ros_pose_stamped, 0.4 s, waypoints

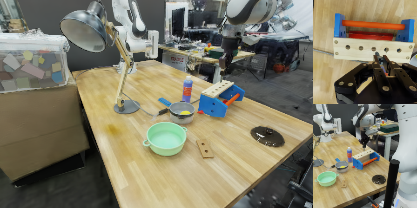R 617 -118 205, 1 1 -100, -20 98 1, 17. Camera 228 597 449, 69 -52 -50, -60 -80 0
pose: {position: {x: 0.6171, y: -0.1181, z: 0.2051}, orientation: {x: -0.103, y: 0.995, z: 0.007, w: 0.006}}
gripper: {position: 0.0166}

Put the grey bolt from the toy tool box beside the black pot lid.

pose: {position: {x: 0.4823, y: -0.1941, z: 0.2016}, orientation: {x: -0.102, y: 0.995, z: -0.001, w: -0.002}}
gripper: {position: 0.0000}
